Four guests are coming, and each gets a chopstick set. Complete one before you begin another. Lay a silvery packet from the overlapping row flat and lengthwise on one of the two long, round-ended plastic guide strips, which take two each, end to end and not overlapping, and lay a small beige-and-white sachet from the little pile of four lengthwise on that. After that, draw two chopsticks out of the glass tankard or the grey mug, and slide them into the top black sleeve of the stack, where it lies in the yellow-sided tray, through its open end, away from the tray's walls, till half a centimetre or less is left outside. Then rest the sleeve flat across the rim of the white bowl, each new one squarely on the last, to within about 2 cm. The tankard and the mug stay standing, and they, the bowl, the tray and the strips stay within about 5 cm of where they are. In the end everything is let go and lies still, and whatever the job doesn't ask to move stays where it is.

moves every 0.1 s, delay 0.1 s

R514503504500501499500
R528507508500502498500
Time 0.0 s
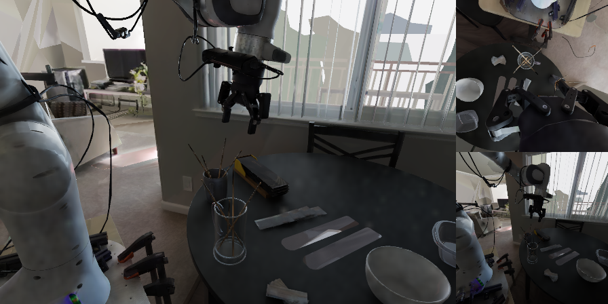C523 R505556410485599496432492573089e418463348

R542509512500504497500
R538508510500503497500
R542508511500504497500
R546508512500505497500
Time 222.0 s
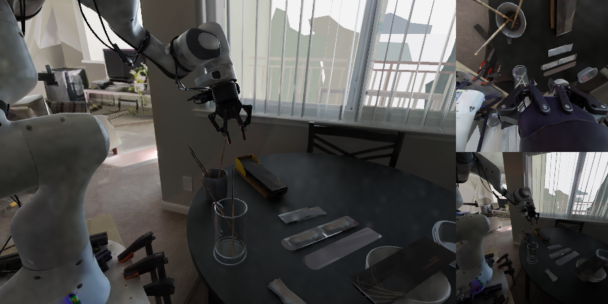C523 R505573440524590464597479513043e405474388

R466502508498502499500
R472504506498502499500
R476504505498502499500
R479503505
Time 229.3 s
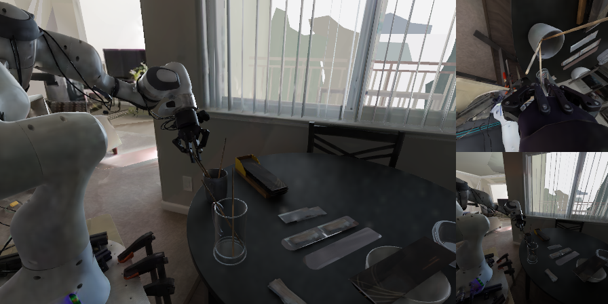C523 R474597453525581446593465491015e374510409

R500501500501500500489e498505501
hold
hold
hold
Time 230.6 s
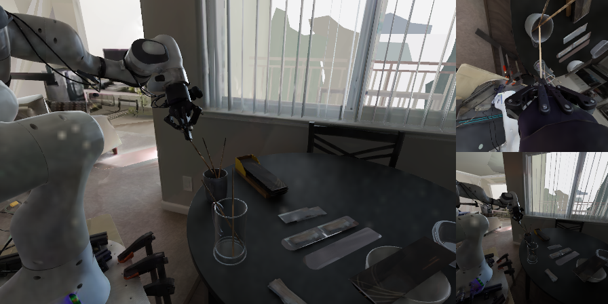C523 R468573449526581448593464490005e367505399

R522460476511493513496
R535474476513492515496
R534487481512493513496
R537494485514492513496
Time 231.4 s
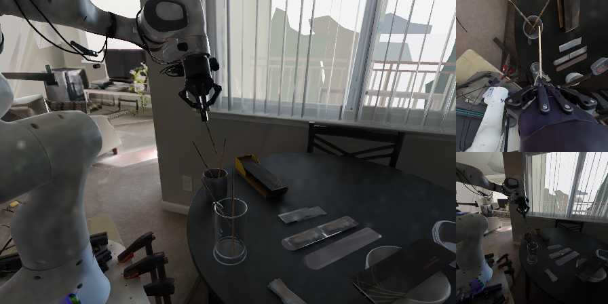C523 R484556438514595472599485498005e375487389

R536499496515492510496
R540501495517491510496
R542502496518490510496
R537503497516491509496
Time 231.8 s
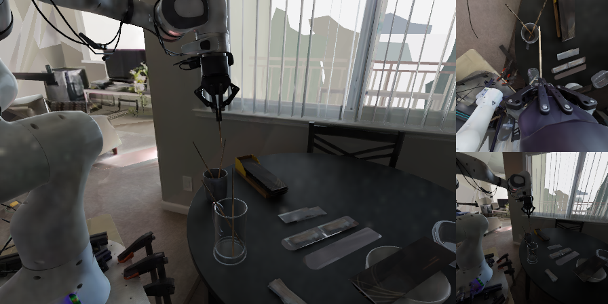C523 R494555435507599486600494505005e385479386

R540506496517491509496
R543508496519490509496
R538508498517491508496e553477479
R540511496518491508496e559478474
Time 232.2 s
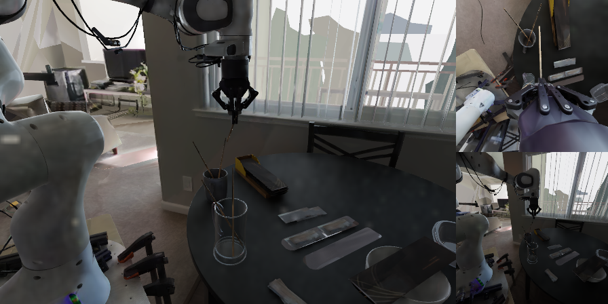C523 R505557432499600502599500514005e397473382

R542513496519490508496
R538511499517491506496
R539514500519491506496
R541515502520490506496
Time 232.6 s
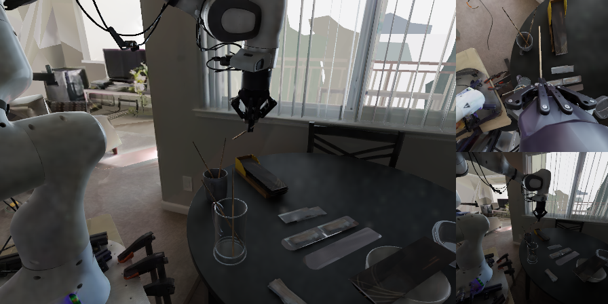C523 R515561428492598516597504522005e412468375

R537512503518491505496
R539514501520491505496
R542516500521490505496
R537515501519491504496
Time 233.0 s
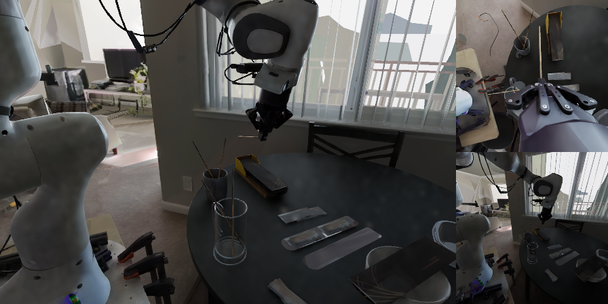C523 R525566426485594531595505530005e429465363

R539518501520491504496
R541521500522491504496
R538519499519492503496e571535432
R539524499515494502496
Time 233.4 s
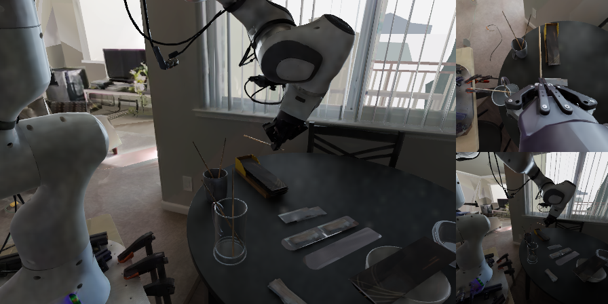C523 R533572423478587545592503538005e447468347

R540527499511496501496
R543530498507497500496
R536524501504498499496
R537525500503498499496
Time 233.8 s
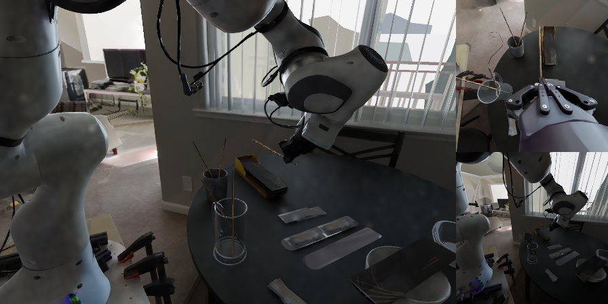C523 R542581420474581553591502542005e462477335

R538527499
R542531495
R536526497
R537529496
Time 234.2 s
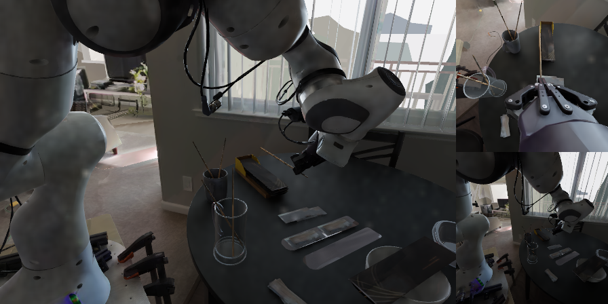C523 R550589418473580554590502543005e471485332

R539531496
R543534494
R538529496
R538531496
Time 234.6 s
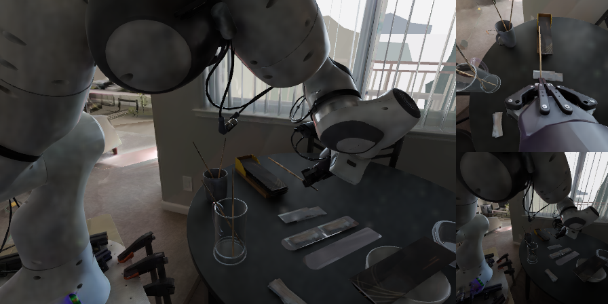C523 R557598416473579555590501543005e478493331

R539533496
R541536495
R536529496
R532530499
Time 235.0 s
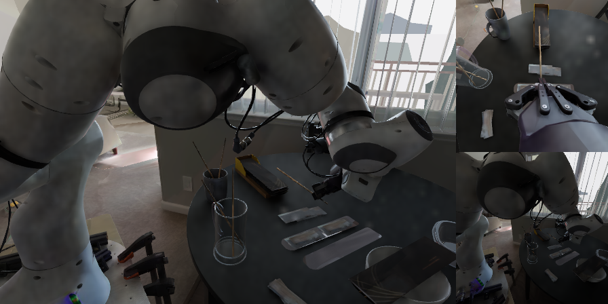C523 R565607414473579555591501542005e485502331

R528528500
R526526501
R524523501498499498496
R522519500498499498496
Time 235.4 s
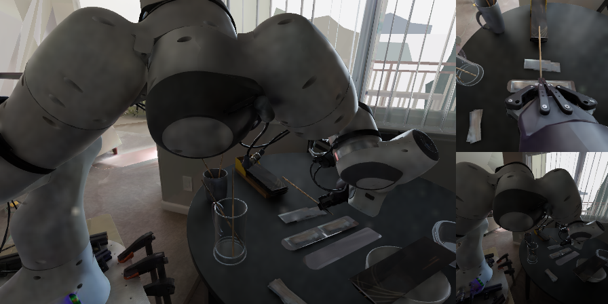C523 R569616415474579556591501542005e490509332

R519513499498499498496e510522504
R515510501498499498496
R512508502498499498496
R510506504
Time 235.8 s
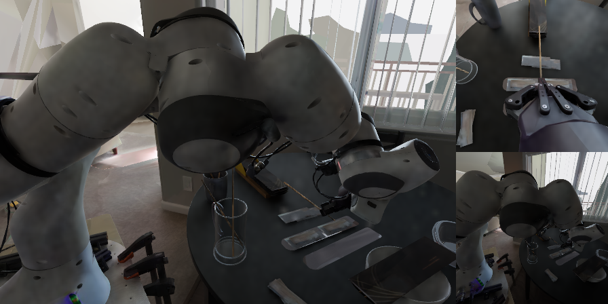C523 R571621415473579555590501543005e492514333

R509506506
R510506506
R510506506498500498496
R512504504498500497496
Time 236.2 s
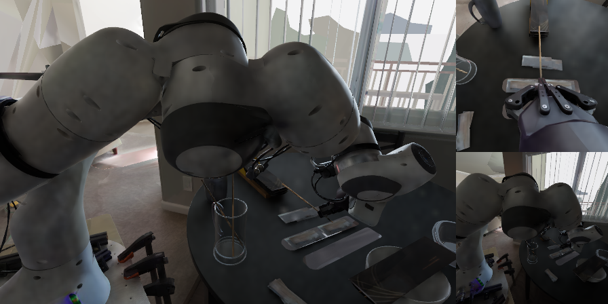C523 R570623416472579555590501543005e492516333

R513502502498501497496
R514501501498501497496
R514500501498501497496
R514500501498501497496
R513500501497501497496
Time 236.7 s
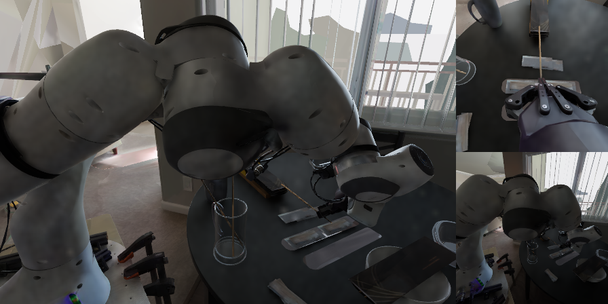C523 R570624417472579555590501544005e493516334

R511500501498501498496
R507500502
R504500502
R502500501
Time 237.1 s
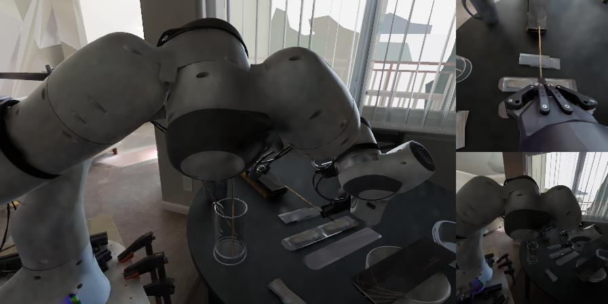C523 R573624417474580554590500544005e493517334

hold
hold
hold
R498499500
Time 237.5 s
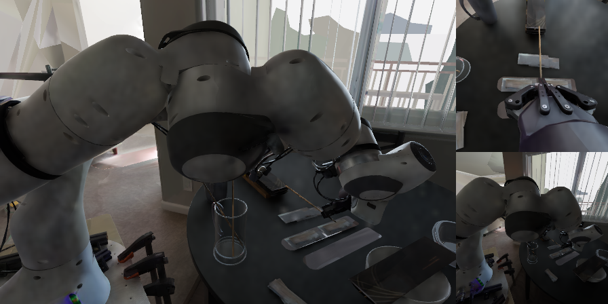C523 R574624417474580554590500543005e494518335

R498499500
R498499499
R498499499
R498499499
R498499499
R498499499
R498499499
R498499499
R498499499
R498499499
R498499499
R498505501
R498510502499500500496
R498513503498500499496
R500515504
R500514505
R501513507
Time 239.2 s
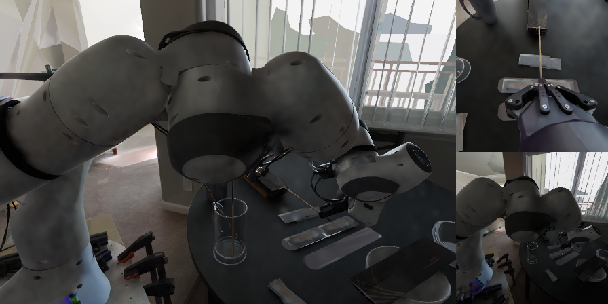C523 R572626418474580554590500543005e494518335

R501512509
R502510508
R502509507
R502508506
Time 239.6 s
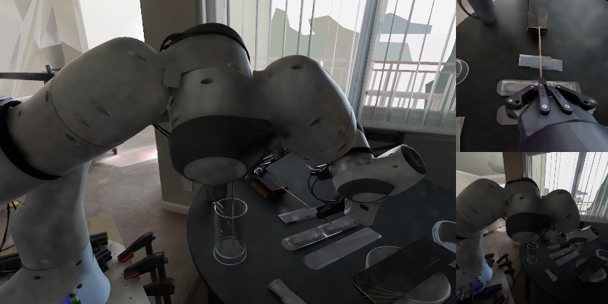C523 R571627420474580554590500543005e494519335

R503507504
R503507503
R504506502
R504506501
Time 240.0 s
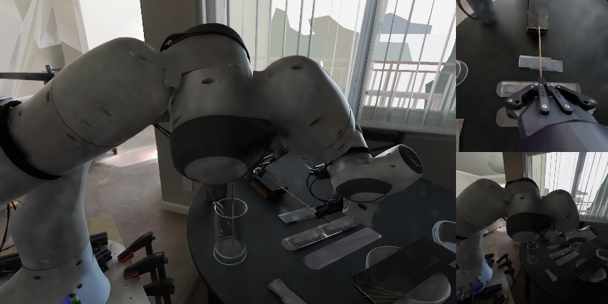C523 R571627421474580554590500543005e494519335

R504506501
R504506501
R503506501
R503505501
R503504500
R502503500
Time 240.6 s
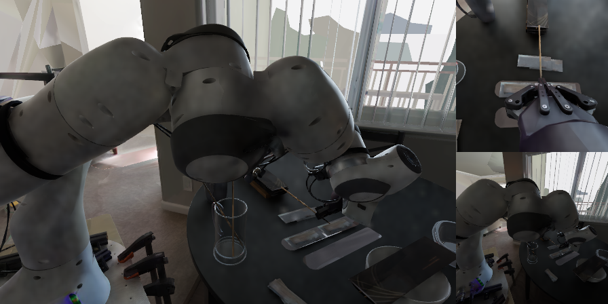C523 R571628421475581553590500543005e494519336

R502502500
R502501500
R502500500
hold
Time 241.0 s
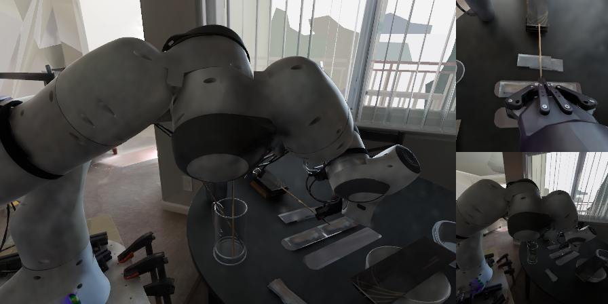C523 R571629421475581552590500543005e494519337

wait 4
R499501501
R499502502
R498502502
R498501502
R499501501
R499501501
hold
hold
hold
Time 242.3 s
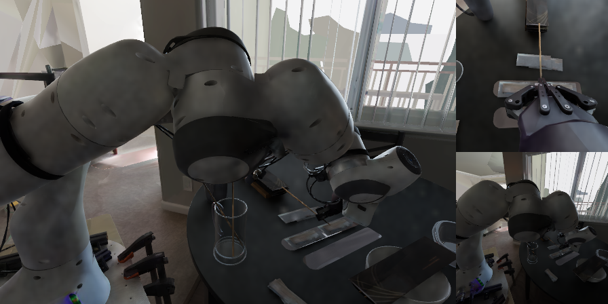C523 R572630421475581553590500543005e495520337

hold
R499501502
R498501503
R499501502
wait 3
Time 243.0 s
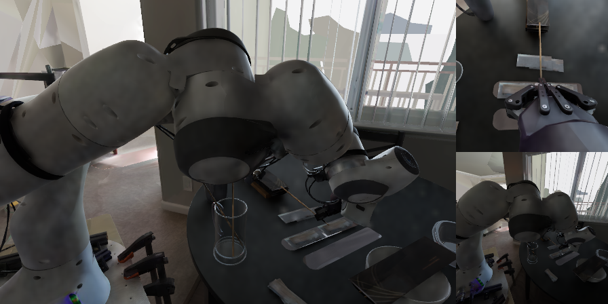C523 R571630422475581552590500543005e495520337

hold
R500500501
R500501502
R500501502
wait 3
R499501502
R498501503
R498500503
R498500502
hold
